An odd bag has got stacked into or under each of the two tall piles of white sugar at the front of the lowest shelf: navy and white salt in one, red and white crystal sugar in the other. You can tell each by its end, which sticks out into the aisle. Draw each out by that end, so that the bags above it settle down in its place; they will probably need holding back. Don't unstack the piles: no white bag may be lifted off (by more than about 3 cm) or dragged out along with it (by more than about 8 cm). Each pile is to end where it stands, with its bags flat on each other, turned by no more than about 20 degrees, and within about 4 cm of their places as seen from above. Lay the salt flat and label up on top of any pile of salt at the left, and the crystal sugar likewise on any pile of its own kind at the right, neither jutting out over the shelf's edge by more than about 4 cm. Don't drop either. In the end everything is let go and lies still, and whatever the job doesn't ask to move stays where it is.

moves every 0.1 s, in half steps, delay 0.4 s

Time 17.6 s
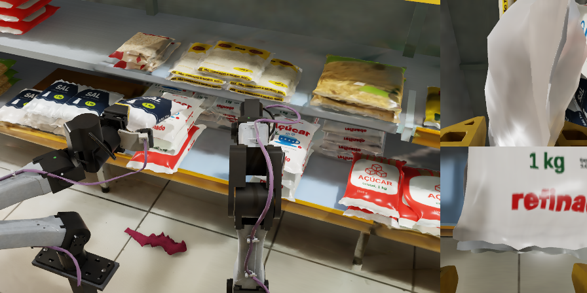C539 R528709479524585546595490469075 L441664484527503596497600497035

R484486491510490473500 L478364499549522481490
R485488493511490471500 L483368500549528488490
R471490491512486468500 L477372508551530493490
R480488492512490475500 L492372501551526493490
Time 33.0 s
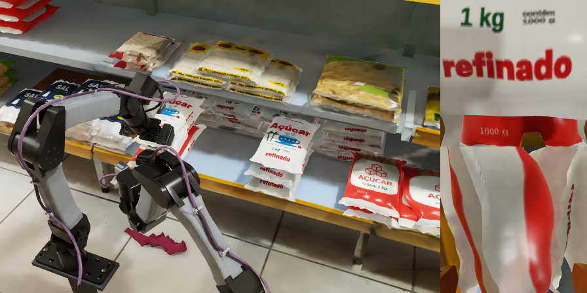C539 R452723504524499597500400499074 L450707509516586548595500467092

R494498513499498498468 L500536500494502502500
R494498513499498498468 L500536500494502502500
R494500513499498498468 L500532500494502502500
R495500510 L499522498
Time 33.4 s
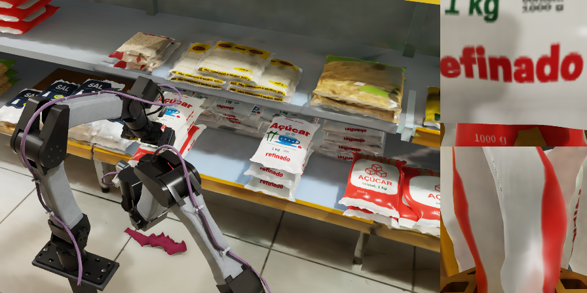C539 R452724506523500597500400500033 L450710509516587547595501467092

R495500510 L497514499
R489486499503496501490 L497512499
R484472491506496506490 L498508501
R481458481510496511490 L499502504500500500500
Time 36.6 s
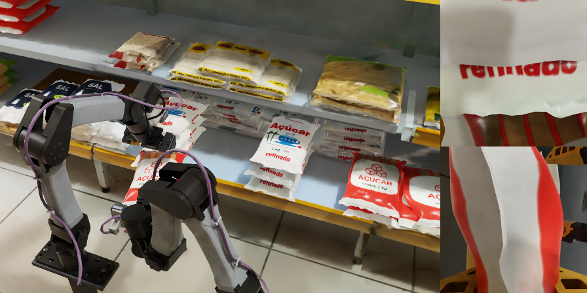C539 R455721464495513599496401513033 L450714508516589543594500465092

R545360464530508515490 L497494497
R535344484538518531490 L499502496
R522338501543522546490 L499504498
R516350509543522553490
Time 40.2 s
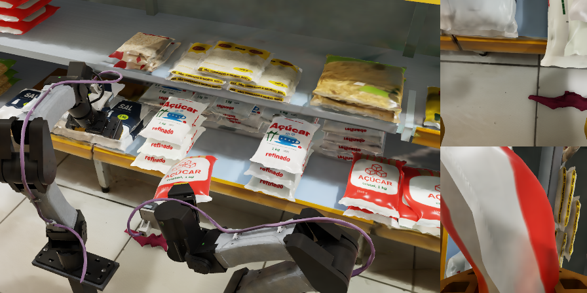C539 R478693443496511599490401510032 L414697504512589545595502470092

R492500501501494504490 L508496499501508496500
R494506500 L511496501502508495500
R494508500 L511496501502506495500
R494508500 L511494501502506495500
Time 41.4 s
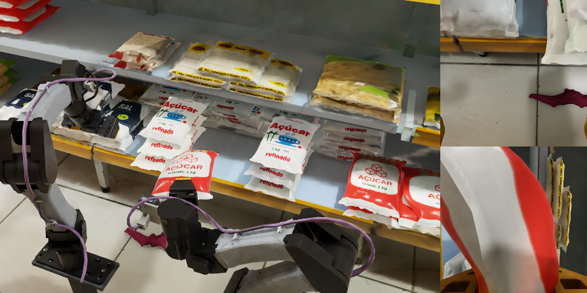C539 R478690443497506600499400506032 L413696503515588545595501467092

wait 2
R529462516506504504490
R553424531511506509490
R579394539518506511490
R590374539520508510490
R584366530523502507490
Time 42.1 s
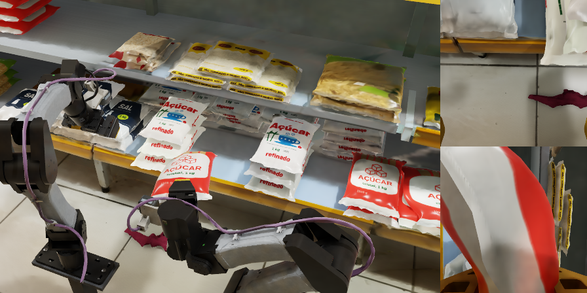C539 R478690443495506600498400506032 L413695503515588545594500467092

R574368525522496503490
R557388512521486499490
R544402506520482497490
R535410498520480497490
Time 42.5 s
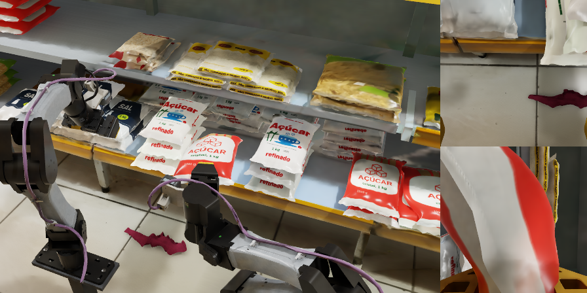C539 R495679449508499600503400499032 L413695503515588545594500467092

R509418497518476498490
R514410491523478499490
R529398486527480497490
R544382481534484495490
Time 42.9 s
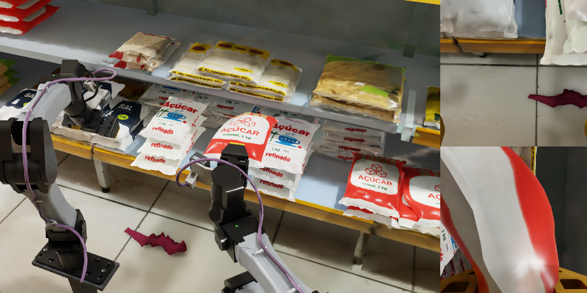C539 R510669452517494598502400494032 L413696503515588545594500467092

R530374477539486497490
R528374478540486495490
R526374478539484491490
R533376480537480485490
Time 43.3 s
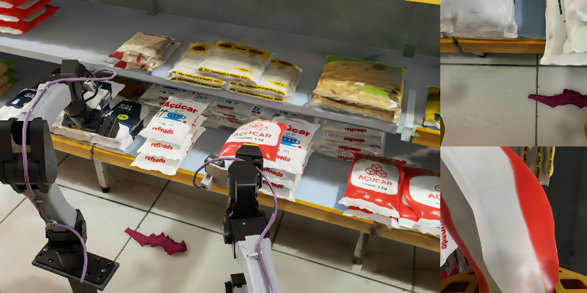C539 R521673454516503599499400503032 L413696503515588545594500467092

R519376483537484485490
R523386492533484485490
R525394500531482481490
R533396504529478480490
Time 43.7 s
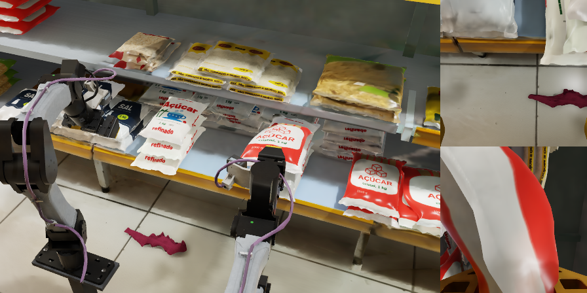C539 R533673452522504598501400504032 L413696503515588545594500467092

R522386501534482476490
R525382504535484471490
R529380509533482467490
R539386516529480469490
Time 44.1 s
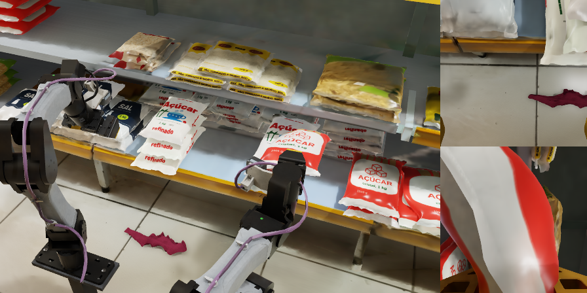C539 R545676451525509596505400508032 L413696503515588545594500467092

R529386511529482467490
R536394511526486466490
R541402514524484466490
R553410520522484467490
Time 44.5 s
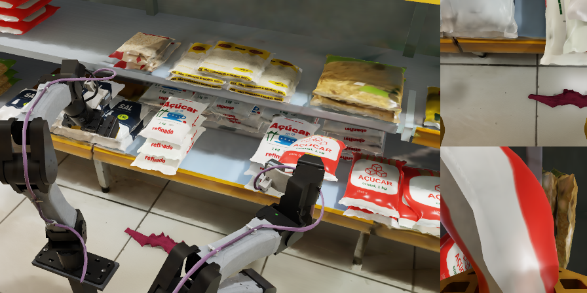C539 R554678450527511596508401509032 L413696503515588545594500467092

R539412516521484468490
R541416515521486468490
R546418516521484468490
R560422520519484468490
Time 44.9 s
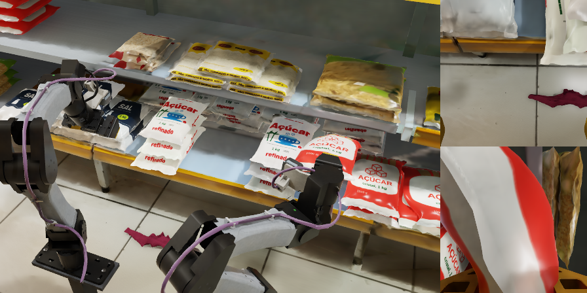C539 R565679451528510595509401508032 L413696503515588545594500467092

R546422516517486469490
R548426515517488469490
R551432519517486469490
R563440523516486471490
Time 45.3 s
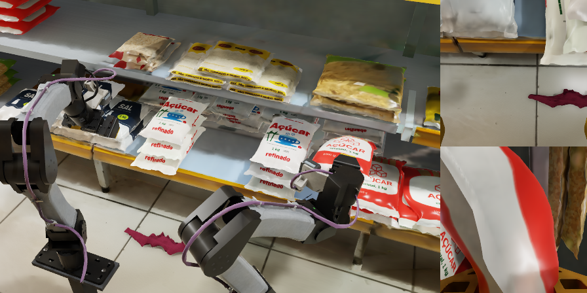C539 R576681453529510595509401507032 L413696503515588545594500467092

R544438517514486474490
R543440526514488472490
R543442540516488471490
R544444548516486471490
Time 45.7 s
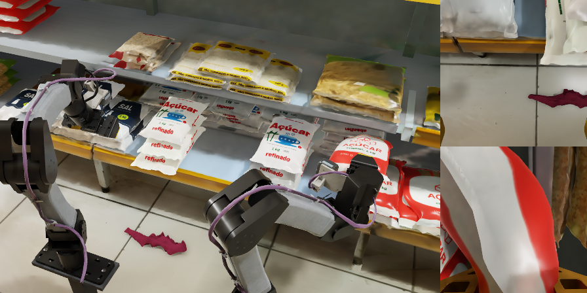C539 R585681454530509595508401506032 L413696503515588545594500467092

R541456558516488473490
R530464568516490473490
R518460566516490473490
R513476557514492478490
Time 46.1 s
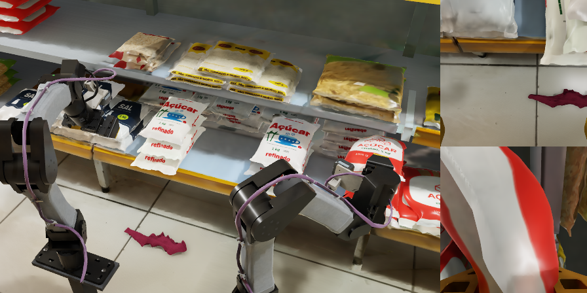C539 R597684457531508595507400506032 L413696503515588545594500467092

R512488547510494480490
R513472532512496479490
R511486520507496483490
R508498510502496487490
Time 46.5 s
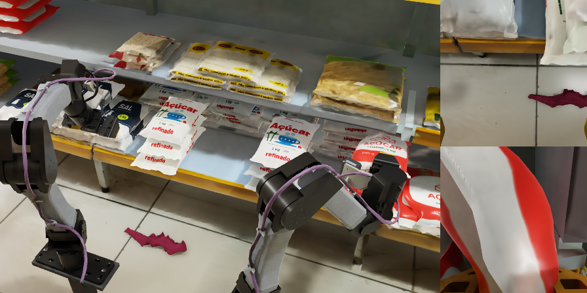C539 R602689464530507595505400505032 L413696503515588545594500467092

R505502509501496489490
R504522505496496495490
R503534501491496499490
R502544499490498501490
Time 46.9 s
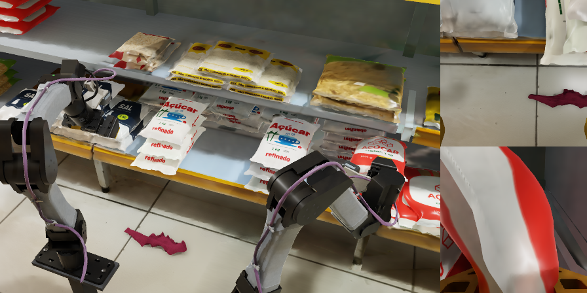C539 R603696468529508595506400507032 L413696503515588545594500467092

R498542501491496503490
R496546499490496508490
R495548498488496508490
R493550498489496510490
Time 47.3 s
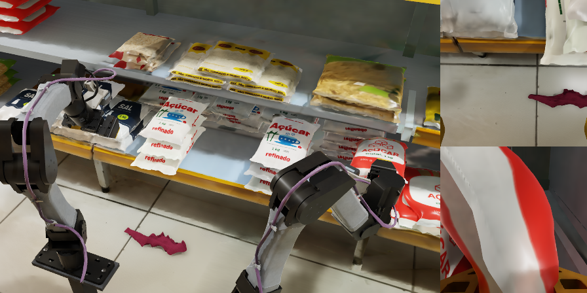C539 R604698468530509595504400508032 L413696503515588545594500467092

R491554499487496513490
R491556499487496513490
R490556497488496515490
R490560497486496515490
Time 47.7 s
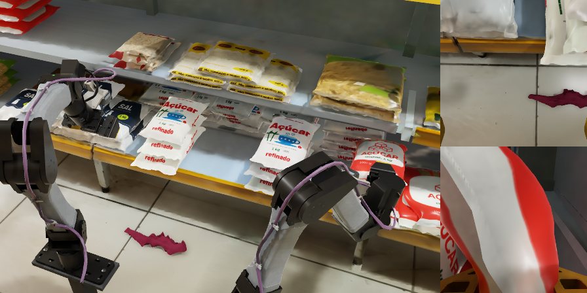C539 R604701468530511595502401511032 L413696503515588545594500467092

R490558497486496515490
R490556497488496515490
R489552498489496517490
R489550498489496517490
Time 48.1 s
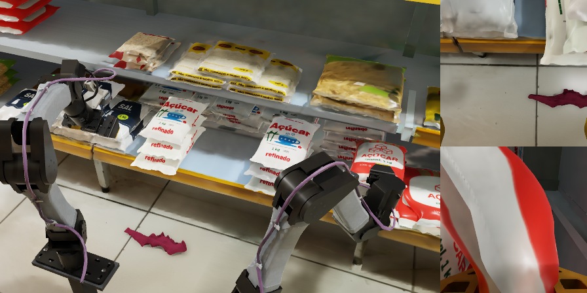C539 R605703468530513595502401513032 L413696503515588545594500467092

R489548498491496516490
R489548498491496516490
R489546498491496516490
R489540498492496513490
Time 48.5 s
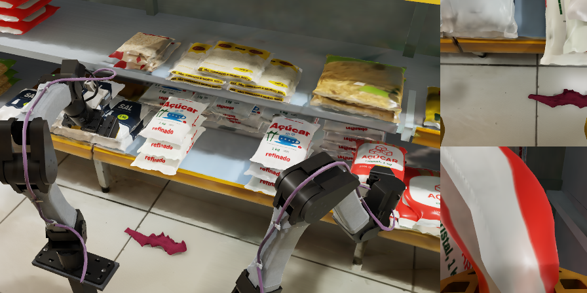C539 R605704468530514594502401514032 L413696503515588545594500467092

R487532498494496513490
R487528498494496513490
R489526498496496512490
R489522498495498510490
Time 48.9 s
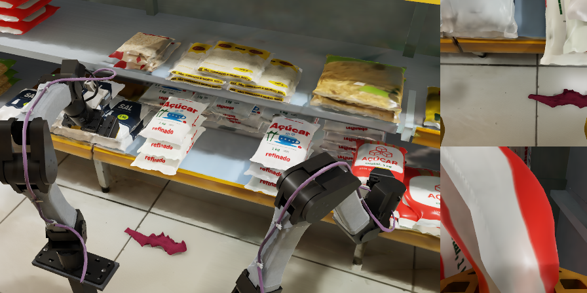C539 R605706468530516594503401515032 L413696503515588545594500467092

R489518499496498508490
R489516499496498508490
R493514498498498507490
R493512498498498505490
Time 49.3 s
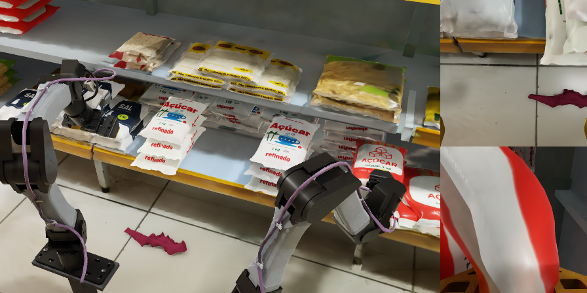C539 R605708468530517594505401517032 L413696503515588545594500467092

R493512498
R494512500
R495510498
R496510499
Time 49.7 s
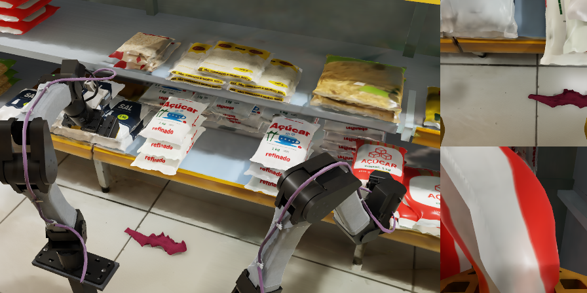C539 R605708468530518594506402517032 L413696503515588545594500467092

R496510499
R496510499
R497510499
R497510499
R497510499
R497508499
R497508499
R497508499
R497508499
R497508499
R497508499
R497506499
R499506498
R500504500
R500504500
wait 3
R501496502497502503514
R501488504493502504514
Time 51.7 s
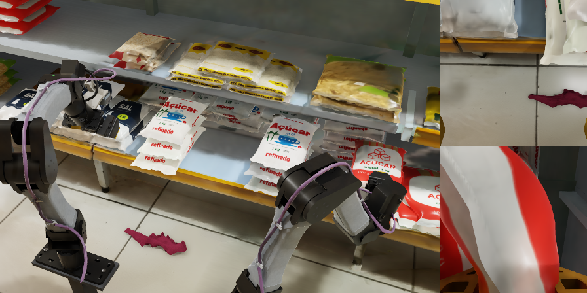C539 R604709467529519594507402518033 L413696503515588545594500467092

R504488507480506509520
R507492508467510515509
R511496507458514519510
R511502502451518519506
R511504496449520518508
R511506490446522516505
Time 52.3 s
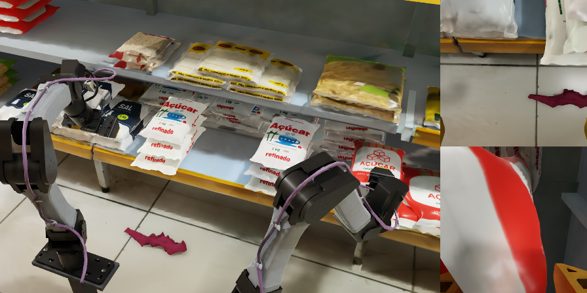C539 R604708468527523593509403522051 L413695503515588545594500467092

R512506479446522514507
R511506471446522514505
R510502456453520510500
R509498446460516505500
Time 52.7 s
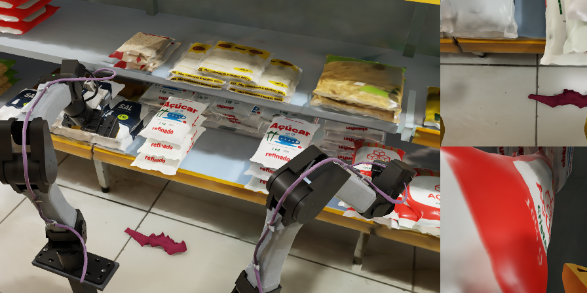C539 R605709470526545585521411541062 L413695503515588545594500467092

R508484438473512496500
R505474428483510493500
R500460420490510489500
R501450417493510486500
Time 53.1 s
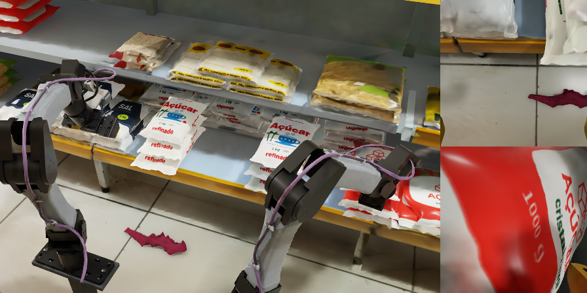C539 R604712466524567571534426558068 L413695503515588545594500467092

R505446441496508482500
R503424440498512482500
R495410430499516484500
R500422439499516485500
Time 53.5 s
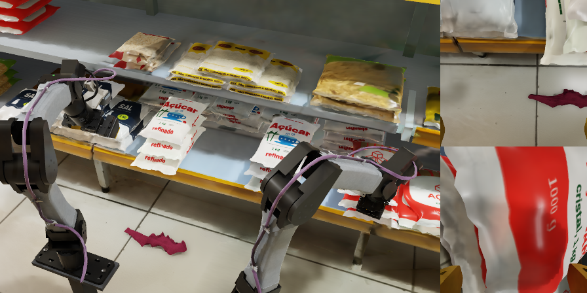C539 R601713457522574564539433564068 L413695503515588545594500467092

R507440459499512484500
R512470481496508489500
R514486487494506489500
R518484490496506489500
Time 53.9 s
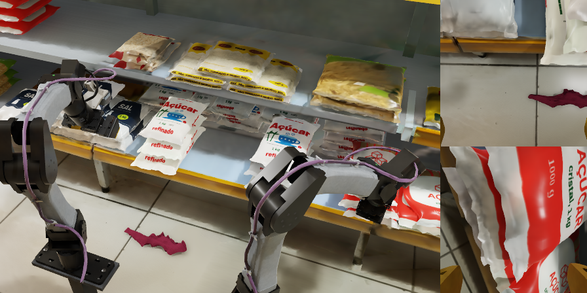C539 R598705449526573563540433562068 L413695503515588545594500467092

R520482491497506486500
R520480491497506486500
R518480492498504488500
R515480495501504489500
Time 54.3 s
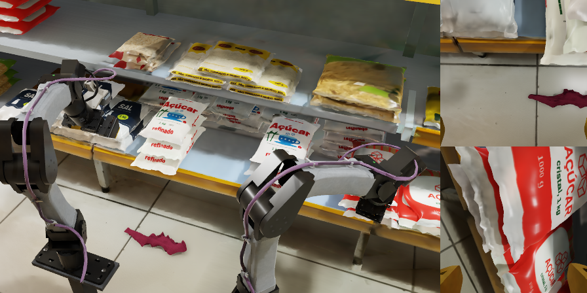C539 R597702446527573563541433561068 L413695503515588545594500467092

R514480497501502491500
R511482501504500492500
R510486503502500495500
R508488506
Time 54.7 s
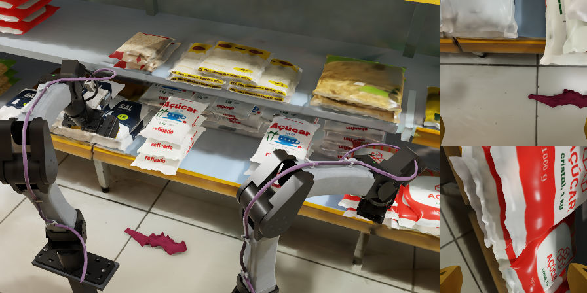C539 R598702445529574560541433562068 L413695503515588545594500467092

R504490507
R504492505
R501496504
hold
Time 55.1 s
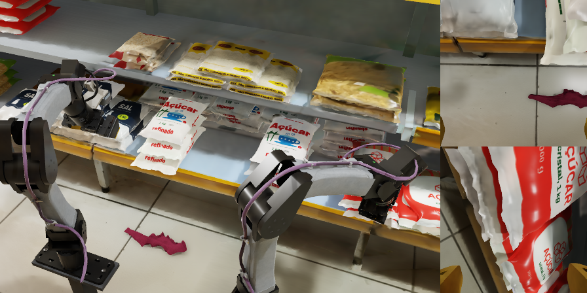C539 R599701444532573560540432562068 L413695503515588545594500467092

hold
hold
hold
hold
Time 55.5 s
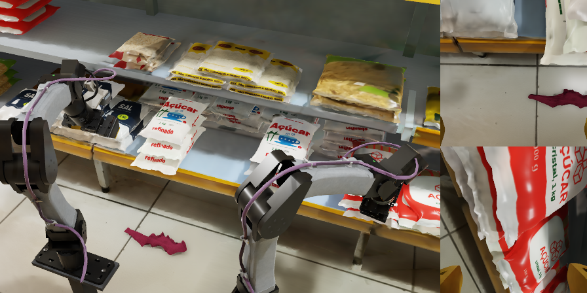C539 R599700445532573560539431561068 L413695503515588545594500467092

hold
hold
hold
hold
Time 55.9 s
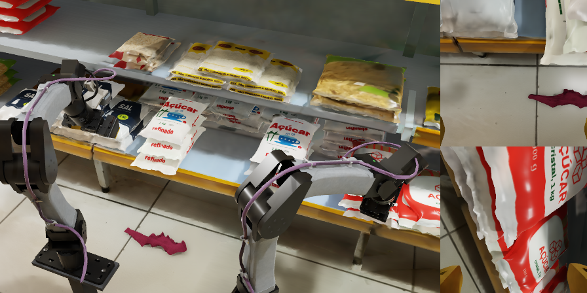C539 R600700445533573561539431561068 L413695503515588545594500467092

hold
hold
hold
hold
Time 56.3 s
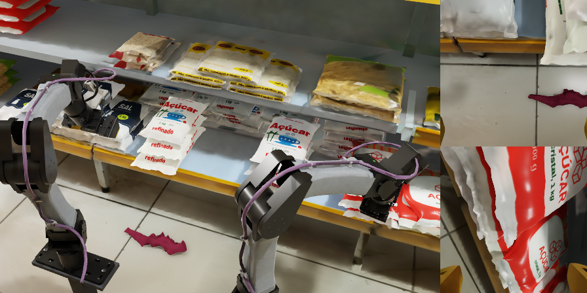C539 R600700445533573561539431561068 L413695503515588545594500467092

done
